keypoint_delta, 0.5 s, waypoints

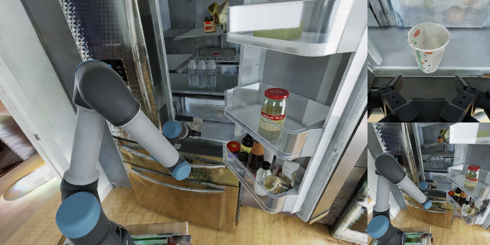R -21 615 830, 26 64 72, 94 0 -34, 85. Camera 968, -5 54 84, 100 9 0

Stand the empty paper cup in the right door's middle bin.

R525532570496501501504501498
